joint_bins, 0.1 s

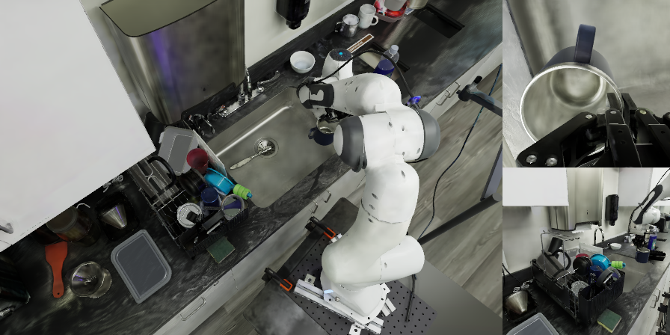R joints -40 24 -5 -114 1 139 63, 432 -435 122, 0 -1 -100, 94 -34 0, 6. Camera 98 344 1251, 31 -33 -89, -74 -67 -1

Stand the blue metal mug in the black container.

126 129 127 131 129 126 127 0
